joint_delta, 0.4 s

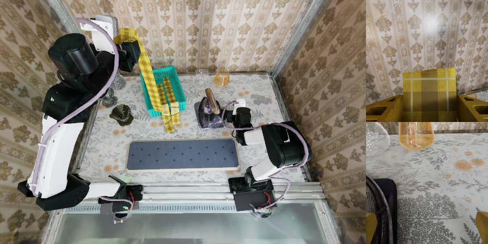R joints 4 90 21 44 10 4, 384 -290 70, 91 -7 -41, -8 -100 1, 93. L joints -35 78 115 -39 -11 0, 330 141 550, 93 -35 -5, -35 -94 0, 44. Camera -124 1 852, 50 -1 -87, -7 -100 -3

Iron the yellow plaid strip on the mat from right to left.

L499503501493499496456
